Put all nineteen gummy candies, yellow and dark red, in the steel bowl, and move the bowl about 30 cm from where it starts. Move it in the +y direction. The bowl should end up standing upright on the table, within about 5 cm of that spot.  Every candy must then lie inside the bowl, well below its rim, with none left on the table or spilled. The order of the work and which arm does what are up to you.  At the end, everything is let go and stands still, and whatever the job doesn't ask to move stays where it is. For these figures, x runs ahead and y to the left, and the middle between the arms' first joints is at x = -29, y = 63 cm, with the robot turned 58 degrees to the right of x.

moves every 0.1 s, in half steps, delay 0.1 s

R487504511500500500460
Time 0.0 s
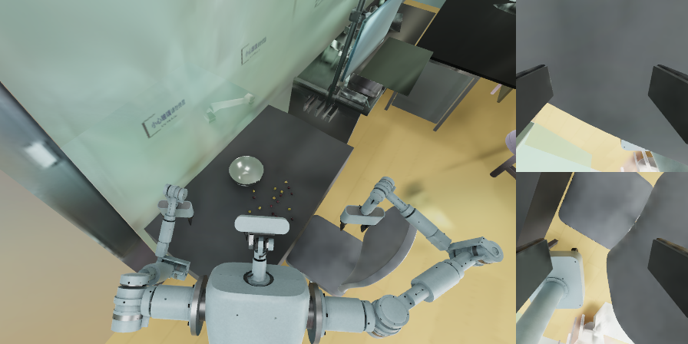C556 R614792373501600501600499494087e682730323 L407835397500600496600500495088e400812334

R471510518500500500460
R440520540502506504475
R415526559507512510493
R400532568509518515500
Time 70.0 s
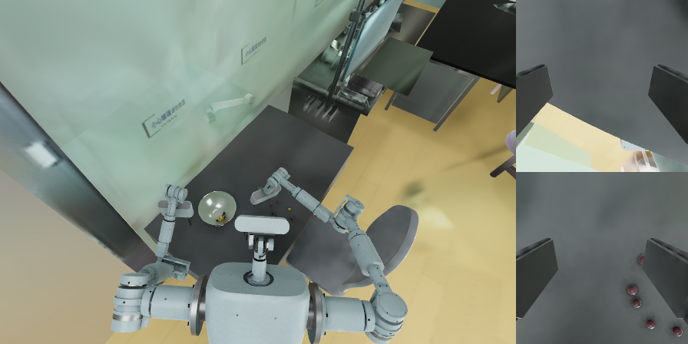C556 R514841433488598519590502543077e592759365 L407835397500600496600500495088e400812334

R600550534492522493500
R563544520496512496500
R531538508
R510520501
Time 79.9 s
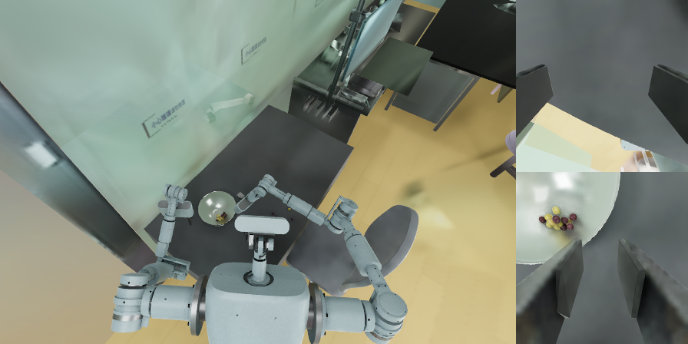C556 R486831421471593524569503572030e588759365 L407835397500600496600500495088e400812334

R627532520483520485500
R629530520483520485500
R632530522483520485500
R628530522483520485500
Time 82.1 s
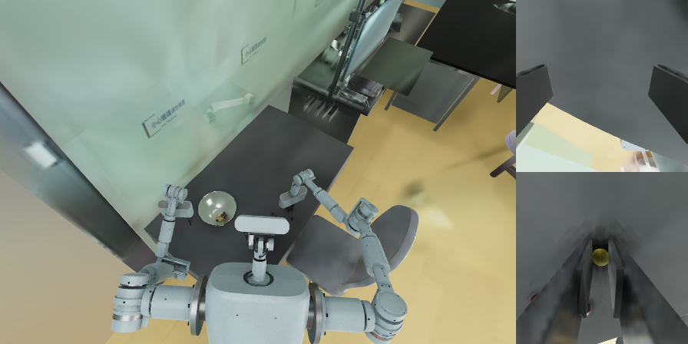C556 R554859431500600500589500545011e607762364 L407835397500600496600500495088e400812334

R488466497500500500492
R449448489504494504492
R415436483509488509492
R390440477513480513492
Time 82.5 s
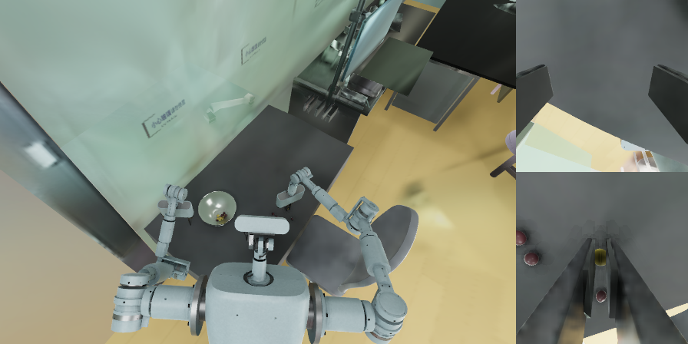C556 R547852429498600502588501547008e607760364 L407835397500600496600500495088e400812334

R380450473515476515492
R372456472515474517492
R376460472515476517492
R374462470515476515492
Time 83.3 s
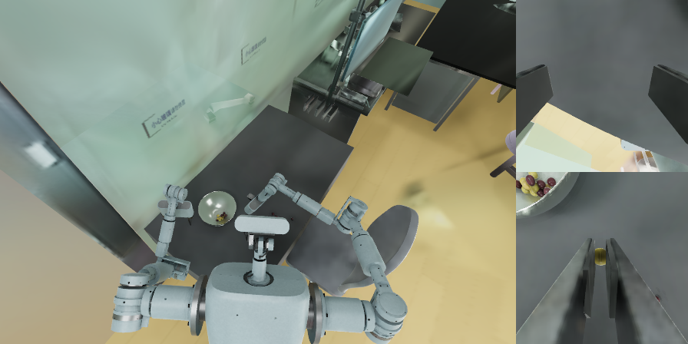C556 R493832418471594520564504576008e595760365 L407835397500600496600500495088e400812334

R366480472517474517492
R374520478515476515492
R381552483513476515492
R409584492509482511492
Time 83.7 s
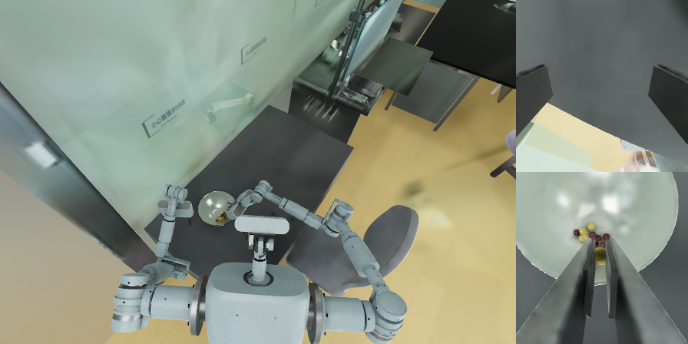C556 R468830414457587524550501587008e584763363 L407835397500600496600500495088e400812334

R432602498506488508492
R460576500502496504492
R478552497
R492524500
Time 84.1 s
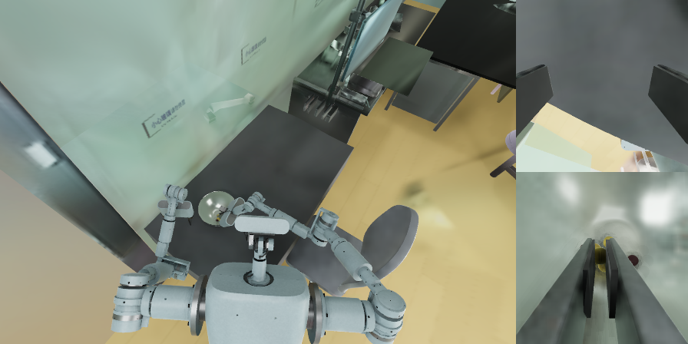C556 R454850414450583524541499591008e571772355 L407835397500600496600500495088e400812334

R498506498
hold
hold
R504484498500500500522
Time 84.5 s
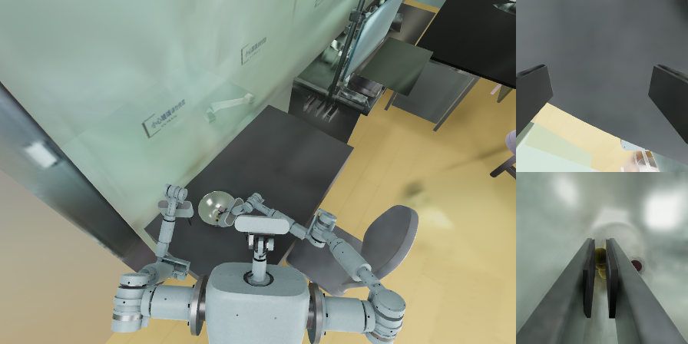C556 R453851414449583524542499591008e569772354 L407835397500600496600500495088e400812334

R510468495500500500522
R526436494498506498511
R542410493494512494500
R566402498489524491515
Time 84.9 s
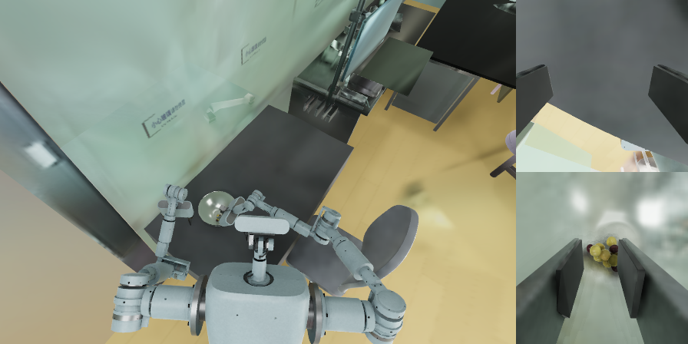C556 R455845412451584523544501590030e573770357 L407835397500600496600500495088e400812334

R586408501485536487515
R605446508481542485500
R619476515479546483500
R619510521479546483500
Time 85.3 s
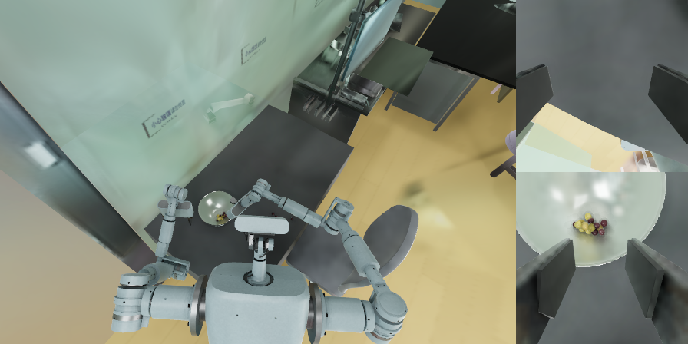C556 R476827412467592523568506573045e584760364 L407835397500600496600500495088e400812334

R619536521479546483500
R619546521477546483500
R616548521477546485500
R613550519479546485500
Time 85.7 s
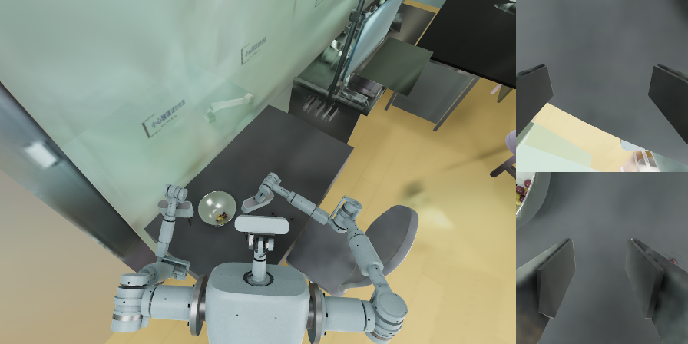C556 R502834416486598515590506544045e591759365 L407835397500600496600500495088e400812334

R613552517479544483500
R605558518481536487500
R589560517487526491500
R559550508494514494500
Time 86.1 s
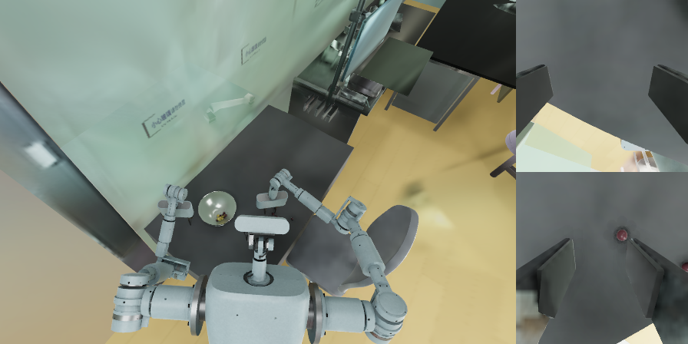C556 R523844419498600504599501517045e595760365 L407835397500600496600500495088e400812334

R526538502
R510518501
R502506500
hold
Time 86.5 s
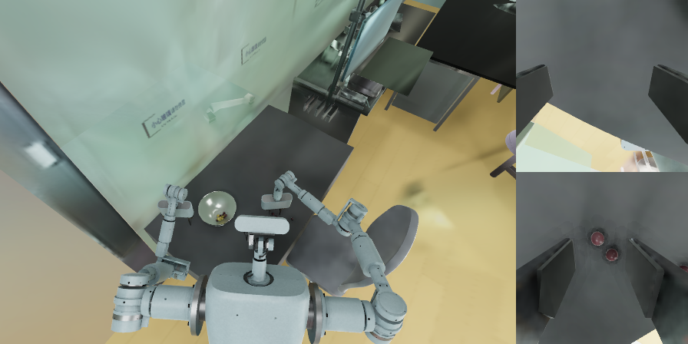C556 R531852420500600501599500511045e597764364 L407835397500600496600500495088e400812334

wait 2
R506520500
R510540499
R508534498
R502524498
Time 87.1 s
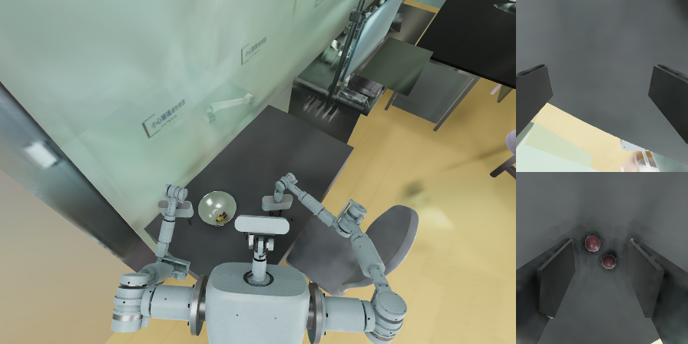C556 R532857420500600501599500511045e597765363 L407835397500600496600500495088e400812334

R498512500498500500460
R500504500498500500460
R500500500500500500472
R500500500500500500493
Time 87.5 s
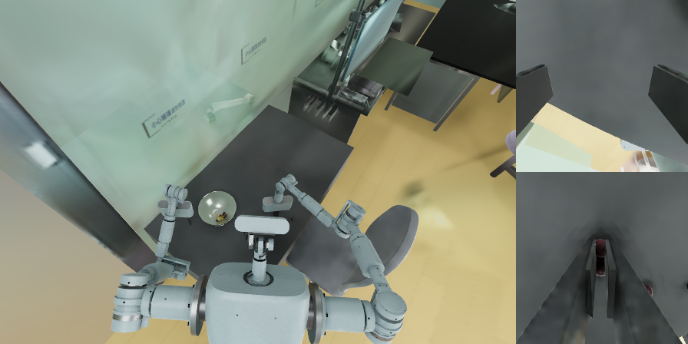C556 R533860420501600500599499511006e596766362 L407835397500600496600500495088e400812334

R496486500500500500495
R490470499500500502495
R456448499504494506495
R428432502508490507495
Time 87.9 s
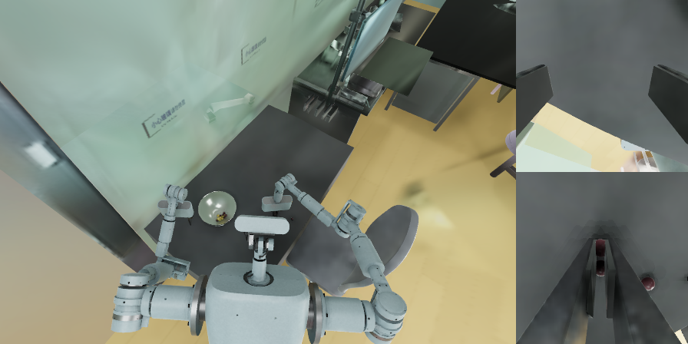C556 R531856420500600500599500512006e596765363 L407835397500600496600500495088e400812334

R400434502515484513495
R386440503521478517495
R382446501521476519495
R382450501521476519495
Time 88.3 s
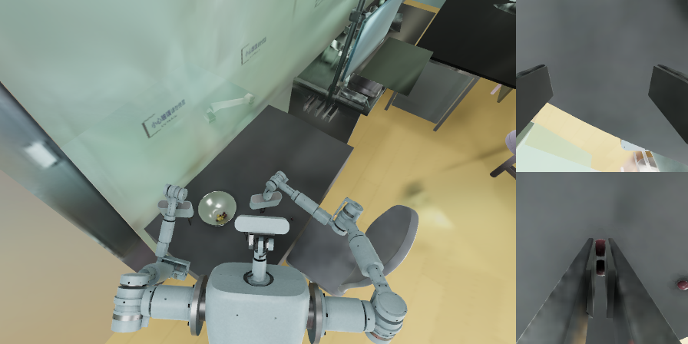C556 R512844420491599510597507522006e592762364 L407835397500600496600500495088e400812334

R380452499521476519495
R378452497521476519495
R382462497521476517495
R378468497521476519495
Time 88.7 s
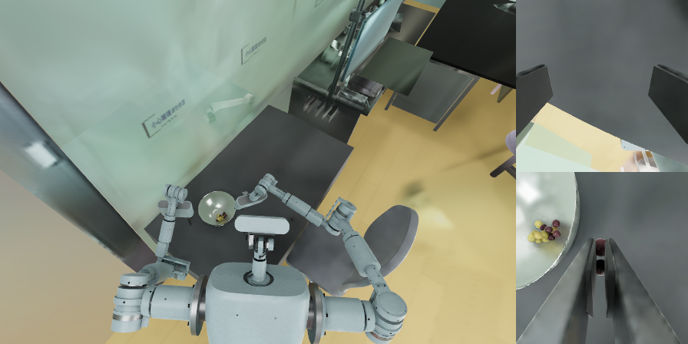C556 R483833421472593524589516544006e584761363 L407835397500600496600500495088e400812334

R388508497519478517495
R398544496517480515495
R434580494511488509495
R464600496506494506495
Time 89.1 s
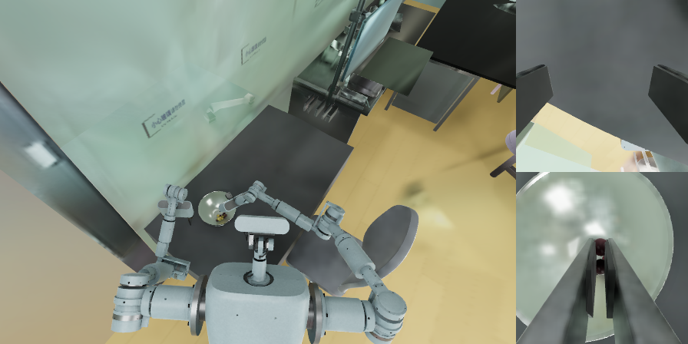C556 R460835422456584532578518560006e574765359 L407835397500600496600500495088e400812334

R484578495
R500552494
R500522498
R498506498
